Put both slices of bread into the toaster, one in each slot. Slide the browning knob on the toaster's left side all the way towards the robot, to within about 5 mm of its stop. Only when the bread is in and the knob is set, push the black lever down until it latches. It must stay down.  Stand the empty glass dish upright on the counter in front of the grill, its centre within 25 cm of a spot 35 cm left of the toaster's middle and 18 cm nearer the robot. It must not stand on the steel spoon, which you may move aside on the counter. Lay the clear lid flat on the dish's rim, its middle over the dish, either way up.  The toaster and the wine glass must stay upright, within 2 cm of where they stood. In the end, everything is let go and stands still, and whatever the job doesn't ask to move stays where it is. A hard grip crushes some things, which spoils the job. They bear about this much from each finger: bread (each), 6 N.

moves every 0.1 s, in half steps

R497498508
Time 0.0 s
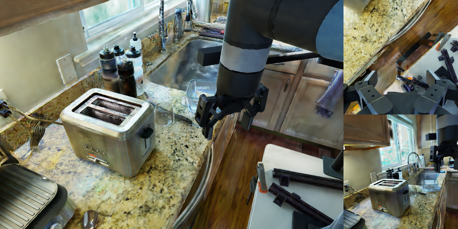C540 R534587336499600499594502535085

R487494529500504498500
R476488564500510496500
R463484601501514494500
R454486634501518494500
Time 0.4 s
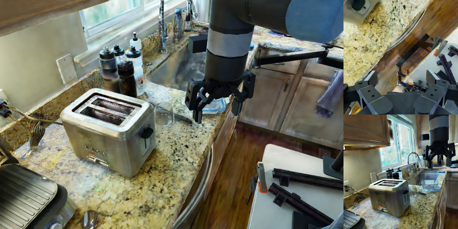C540 R528585349501600500596499530085

R449492664501520492500
R448506690501524490500
R450524712499526488500
R457546729499528488500
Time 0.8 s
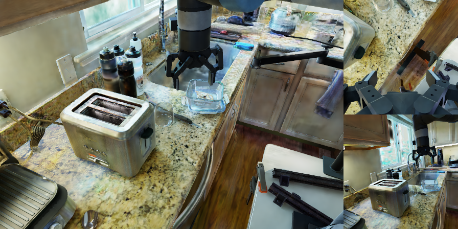C540 R519586384507600500599493515085

R466566740499528488500
R480588741501528488500
R492608736501528490500
R508624722501528490500
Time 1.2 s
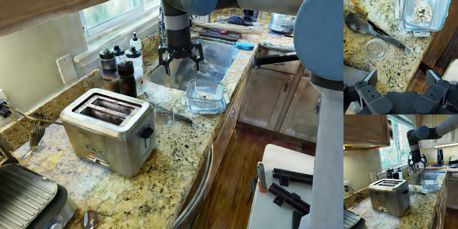C540 R515602428513599499599487497085

R520632703499526490500
R528634675499522490500
R533628648499520492500
R533612618499516492500
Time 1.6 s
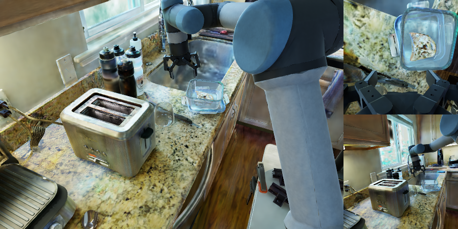C540 R519625459518598497597481483085

R530588585499512494500
R522556550498508496500
R512528521
R506510505
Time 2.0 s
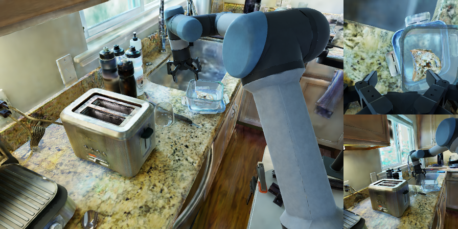C540 R522634468520598495596479479085

R504506500
R502506500
R502506498
R504506498
R502504498
hold
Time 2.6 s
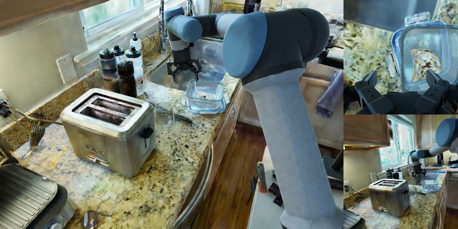C540 R522634468520598495595479479085

hold
hold
R504512500500500500460
R506520503500500500460
R508524503500500500460
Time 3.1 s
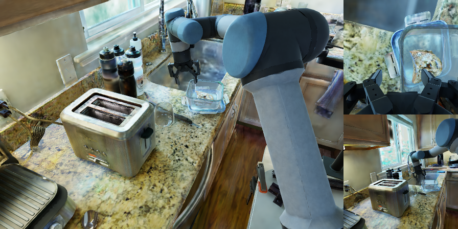C540 R523636469520598495595479479061

R508522503500500500473
R508522501500500500490
R506520501
R506518501
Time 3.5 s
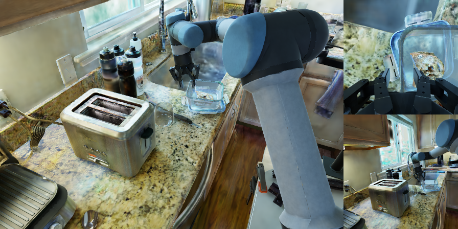C540 R524639469520598495595479479042

R506518501
R506518501
R506516501
R506514501
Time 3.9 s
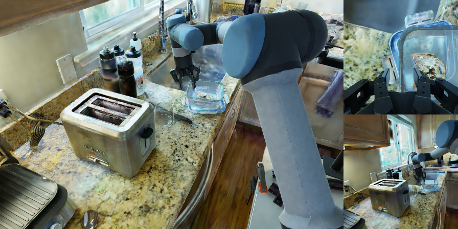C540 R525642469520598495595479479042

R506514501
R504512500
R504510500
R504510500
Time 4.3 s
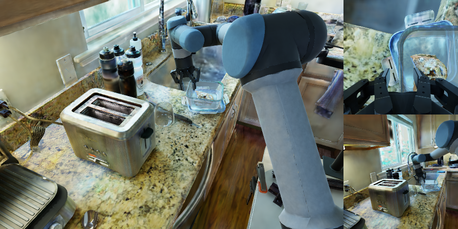C540 R525643469520598495595479479042

R504510500
R504510500
R504510500
R504510500
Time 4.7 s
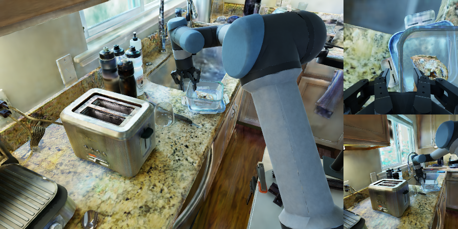C540 R525644470520598495595479479042

R504510500
R504508498
R504508498
R502508500
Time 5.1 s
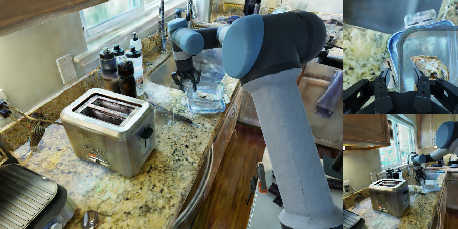C540 R526646470520598495595479479042

R502508500
R504508500
R504506500
R504504500
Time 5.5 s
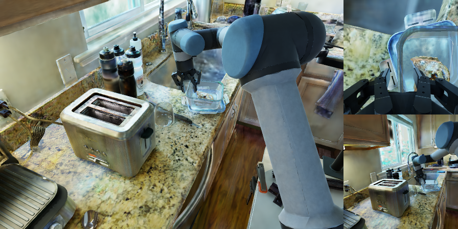C540 R526646470520598495595479479042

R502504500500500500460
R502504500500500500460
R502502500500500500460
R502502500500500500475
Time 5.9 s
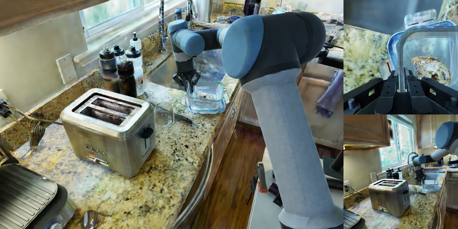C540 R526647470520598495595479479008

R500502500500500500491
R500502500500500500493
R500502500500500500493
R500502500500500500493
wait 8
R500458500
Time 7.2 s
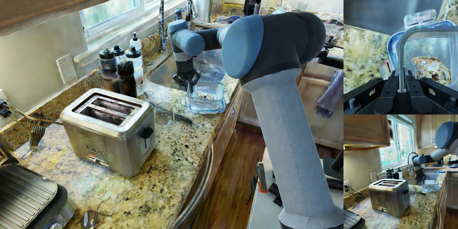C540 R526646470521598495595479479007

R500414500
R498380498
R496376498
R486378479
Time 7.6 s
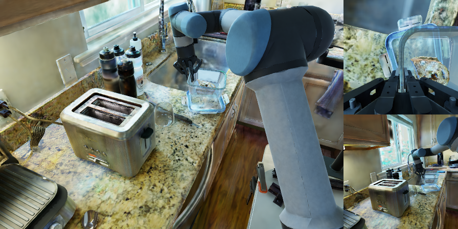C540 R526629469521598494595478479006

R474384459502496500494
R460400432502492500494
R453414419502490500494
R462440434502492500494
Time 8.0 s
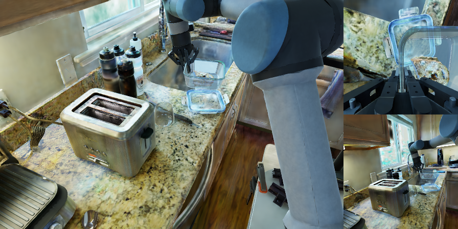C540 R520614458521598495596478483006

R474458455
R482472472502496500494
R483472470
R482472472
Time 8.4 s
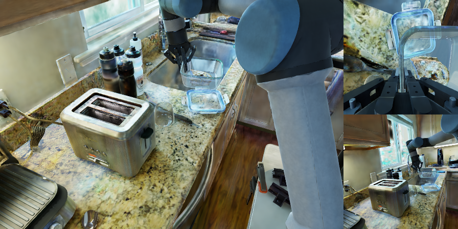C540 R517610452522598496596478485006

R485472470502496500494
R483472470
R488476477
R488476479
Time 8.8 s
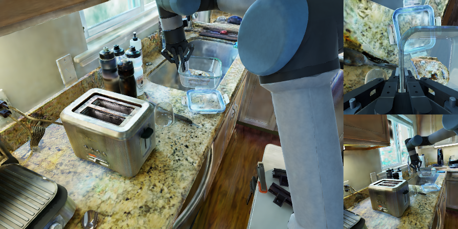C540 R515607448522597496597478486006

R486476477502496500494
R483472470
R483472470
R485472470500496500494
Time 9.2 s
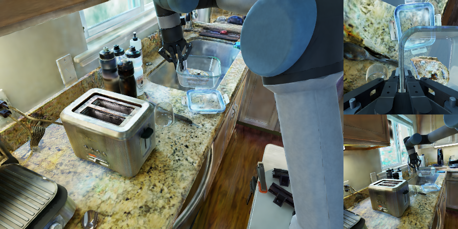C540 R513604444522597497597477488006

R485474470
R485474468
R486476477
R486476477502498502494
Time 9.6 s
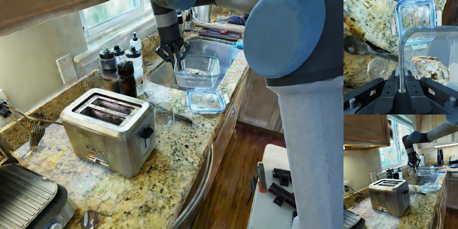C540 R511602440523597497597477489006

R486476477502496502494
R485472470
R483472470502496500494
R483472470
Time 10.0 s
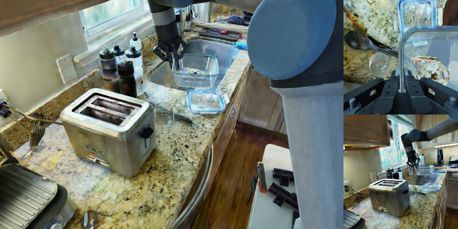C540 R508599435522597497597478491006

R483474470502496500494
R486474473
R488476477
R490478479500498500494
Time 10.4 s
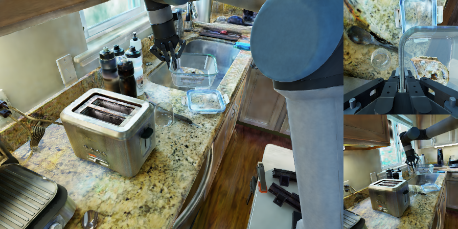C540 R506597432523597498597477492006

R490480479
R488478479502496500494
R488476481
R490478483
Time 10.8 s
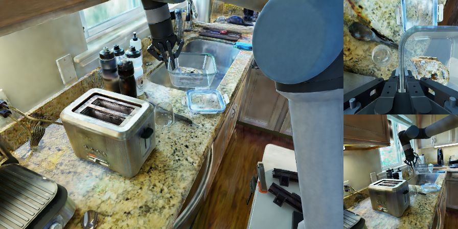C540 R505595429523597498597477494006

R491480485
R491480485
R491480485
R493480487502498502494
